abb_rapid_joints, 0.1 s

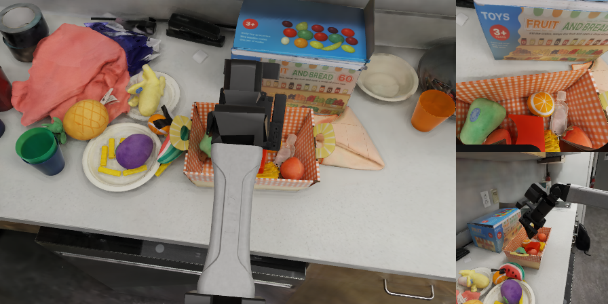R joints 3 139 151 -63 9 2, 566 2 125, 63 -13 -76, -8 -99 10, 68. Camera 156 -1 769, 50 6 -86, 13 -99 0
MoveAbsJ [2.8,139.4,151.4,-62.9,9.4,2.2], vmax, fine, tool0;
g_MoveTo 67.9;

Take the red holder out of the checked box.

MoveAbsJ [2.1,144.3,152.8,-62.6,8.9,1.6], vmax, fine, tool0;
g_MoveTo 67.6;
